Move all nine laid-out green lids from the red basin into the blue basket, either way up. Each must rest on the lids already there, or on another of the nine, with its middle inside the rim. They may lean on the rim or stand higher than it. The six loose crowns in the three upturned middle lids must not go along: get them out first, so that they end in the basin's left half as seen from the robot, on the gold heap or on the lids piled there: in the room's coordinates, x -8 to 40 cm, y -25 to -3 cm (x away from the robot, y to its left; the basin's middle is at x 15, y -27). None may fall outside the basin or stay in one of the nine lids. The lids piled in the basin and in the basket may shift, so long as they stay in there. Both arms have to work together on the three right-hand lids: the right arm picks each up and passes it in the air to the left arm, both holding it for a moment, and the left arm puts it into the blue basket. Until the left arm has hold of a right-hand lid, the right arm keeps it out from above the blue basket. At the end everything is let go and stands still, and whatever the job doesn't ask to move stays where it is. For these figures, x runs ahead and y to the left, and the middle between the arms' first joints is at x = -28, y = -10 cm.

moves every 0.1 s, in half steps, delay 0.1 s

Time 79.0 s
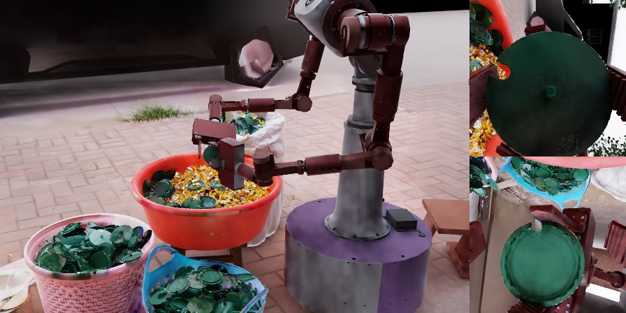C520 R479669708499549413597521511091e567640792 L477663705441502581499400502076e609640636

R496482529513474522500 L503488485464500498490e508498429
R497484528512474524500 L504486491463502500490
R497486525512476524500 L503492490462502497490
R495486524513476522500 L500490493462500497490
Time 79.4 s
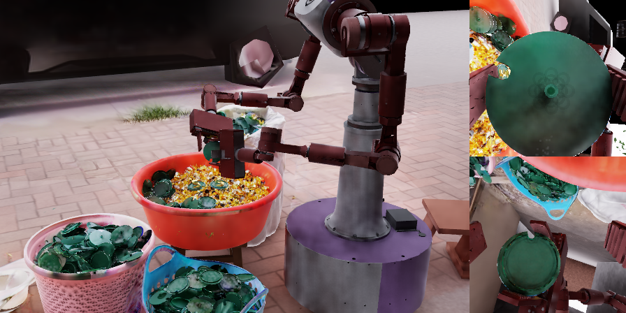C520 R478665714507558419587537534091e559640799 L477660702442527577496405530076e611640626

R497488520513476522500 L499490494461500499490
R497490518513476522500e472494502 L500494493461500499490
R497494510508486513500e486496492 L500492500481500499490
L497498498
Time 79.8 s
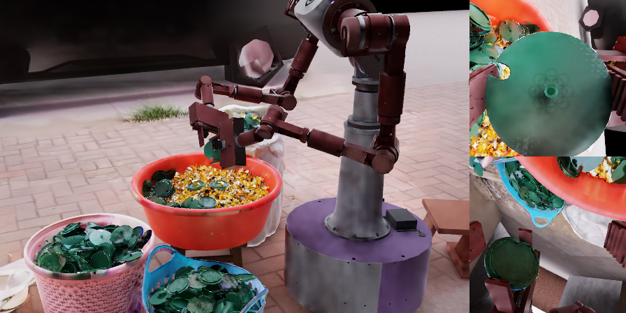C520 R478663718510566426575544550091e553639801 L478659700443545569495415552076e609640628

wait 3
L498504496497500500490e500500500
L491516481493500502490e498500499
L483530463488500506490e495502496
L476544445482500507490e492502494
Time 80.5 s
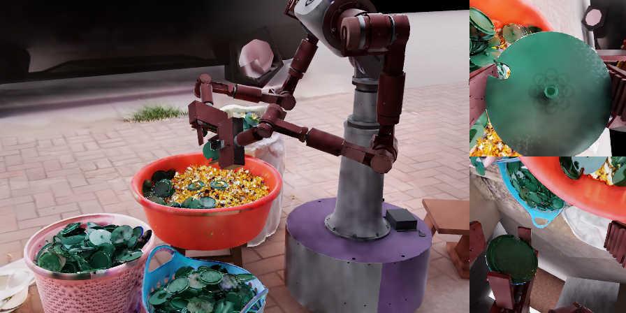C520 R477663718510566426574545550091e552639801 L476662697442548566497417556076e608640629

L470556429477502508490e488502493
L468568412471502509490e486504492
L468576398470502508490e486504492
L471580384467504508490e483504490
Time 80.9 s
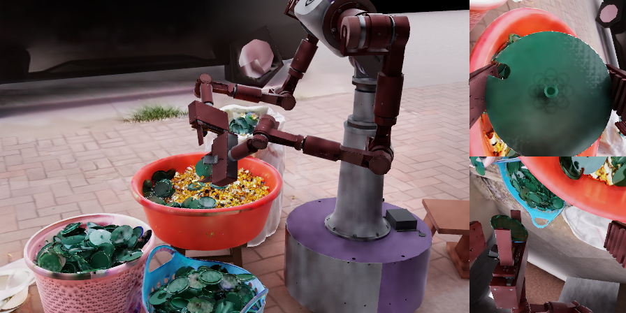C520 R477663718510566426574545550091e552639801 L470674682440555558502428570076e606641628

L472586373464504506490e481504489
L480588369462506504490e480504490
L488586365464508506490e481504489
L496588360464510501490e481504489
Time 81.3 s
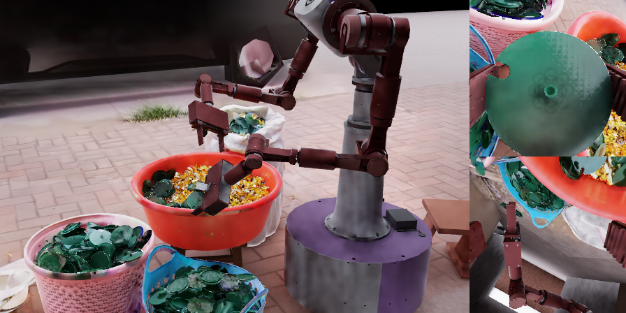C520 R477663718510566426574545550091e552639801 L465696650439567542511454588076e602642625

L503586364466512500490e477504491
L511584369468512499490e480502490
L521578377470514498490e480502490
L527574386474514495490e480502490
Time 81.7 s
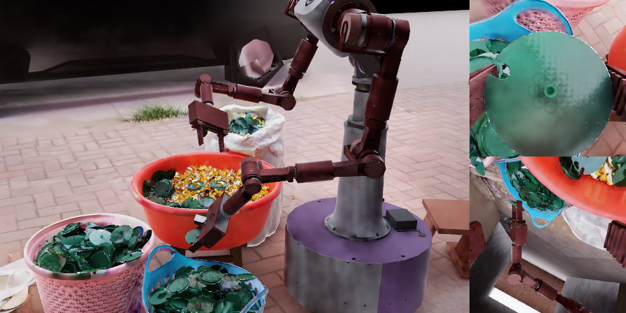C520 R477663718510566426574545550091e552639801 L467715622443577530521478595076e598642623

L531570396478514496490e482502491
L535564412479516495490e482502494
L536558424482514494490e482502494
L533552438486512495490e485500494
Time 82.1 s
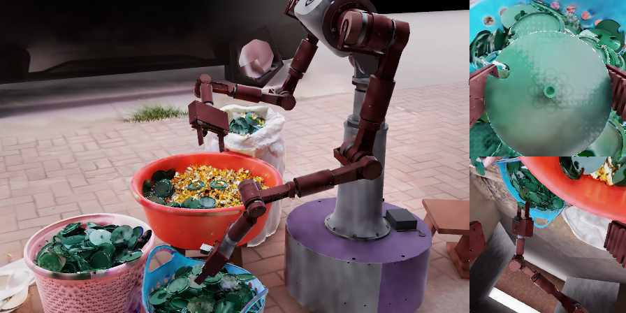C520 R477663718510566426574545550091e552639801 L474728604449583524530492595076e594643622

L532544449490512497490e486500495
L528538461492512497490e488500496
L523530472495510496490e488500496
L514520481496506499490e492500497
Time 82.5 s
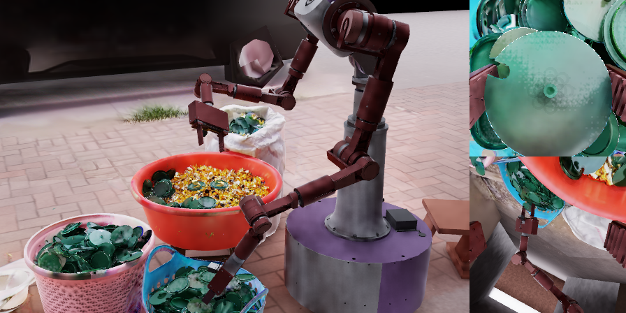C520 R477663718510566426574545550091e552639801 L480737594453586522539498592076e592643621

L508510489e498500499
L504504495e498500499
hold
hold
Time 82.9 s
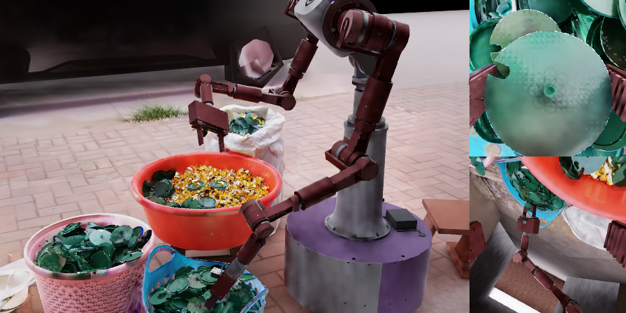C520 R477663718510566426574545550091e552639801 L482739592454586521541499591076e591643621

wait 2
R499504502500498503500e499500502
R495512504504496508500e498500506
R490524510507492515500e497502515
R487536518509486522500e496502522
